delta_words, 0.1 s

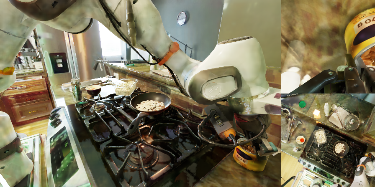R 345 313 312, 40 92 -7, 18 0 98, 5. Camera 373, 0 35 94, 100 1 0

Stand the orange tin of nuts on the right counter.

R right 4 near 4 tipnear 1 tipright 1 close 5
